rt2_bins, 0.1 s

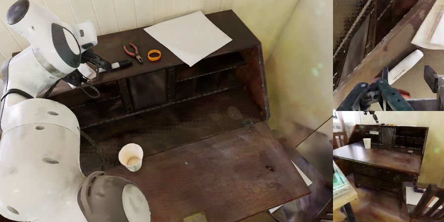R 734 390 276, 45 -19 -87, 39 92 0, 56. Camera 197 69 837, 55 9 -83, 15 -99 0

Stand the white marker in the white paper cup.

0 129 128 126 128 128 128 93
